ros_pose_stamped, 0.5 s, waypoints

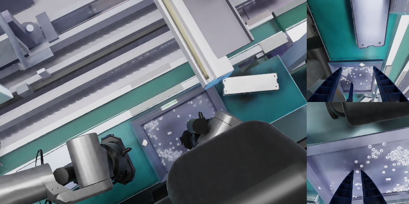R 164 -113 21, 9 -1 -100, 17 98 0, 14. L 201 101 95, 0 -21 -98, 100 0 0, 68. Camera 146 45 1145, 14 -8 -99, -47 -88 0
right_pose: {position: {x: 0.1636, y: -0.1126, z: 0.0212}, orientation: {x: 0.087, y: 0.995, z: -0.003, w: 0.044}}
right_gripper: {position: 0.0144}
left_pose: {position: {x: 0.2008, y: 0.1008, z: 0.0949}, orientation: {x: 0.704, y: 0.702, z: -0.073, w: 0.073}}
left_gripper: {position: 0.0680}

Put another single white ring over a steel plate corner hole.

right_pose: {position: {x: 0.1634, y: -0.1119, z: 0.0138}, orientation: {x: 0.091, y: 0.995, z: -0.003, w: 0.044}}
right_gripper: {position: 0.0018}
left_gripper: {position: 0.0684}
